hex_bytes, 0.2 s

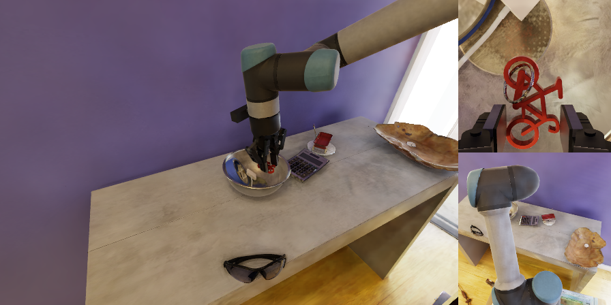R 108 375 501, 17 99 -2, 77 -12 62, 31. Camera 477, -1 56 83, 100 1 0

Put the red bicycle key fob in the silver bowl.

80480D7FF7F57FF80CC07
